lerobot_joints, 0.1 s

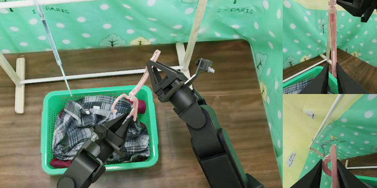R joints -12 2 20 -111 -61 -18 23, 478 -24 401, 85 52 6, 34 -46 -82, 27. L joints -3 -5 -4 98 15 -40 -10, 401 52 267, 70 -71 0, -71 -70 8, 14. Camera 89 59 1156, 39 -5 -92, -14 -99 0
{"right_j1.pos": -11.6, "right_j2.pos": 1.6, "right_j3.pos": 19.7, "right_j4.pos": -110.5, "right_j5.pos": -60.7, "right_j6.pos": -17.7, "right_j7.pos": 23.3, "right_grip.pos": 27, "left_j1.pos": -2.6, "left_j2.pos": -5.4, "left_j3.pos": -4.0, "left_j4.pos": 97.6, "left_j5.pos": 15.3, "left_j6.pos": -40.1, "left_j7.pos": -9.6, "left_grip.pos": 14}

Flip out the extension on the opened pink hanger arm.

{"right_j1.pos": -11.7, "right_j2.pos": 1.6, "right_j3.pos": 19.8, "right_j4.pos": -110.7, "right_j5.pos": -60.6, "right_j6.pos": -17.4, "right_j7.pos": 23.1, "right_grip.pos": 0, "left_j1.pos": -1.7, "left_j2.pos": -4.7, "left_j3.pos": -4.5, "left_j4.pos": 97.1, "left_j5.pos": 15.4, "left_j6.pos": -40.1, "left_j7.pos": -9.5, "left_grip.pos": 0}
